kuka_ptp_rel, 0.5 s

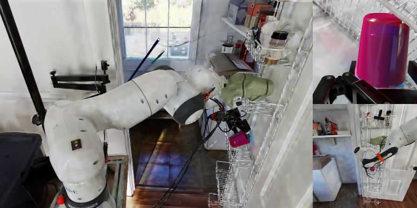R joints 27 75 22 -53 -67 112 51, 693 373 -27, 41 -45 -79, -17 81 -55, 82. Camera 179 -369 669, 6 84 -54, 100 -7 1

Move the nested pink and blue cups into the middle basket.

PTP_REL {A1 0.00, A2 -0.11, A3 -0.10, A4 -0.08, A5 0.10, A6 0.01, A7 -0.03}
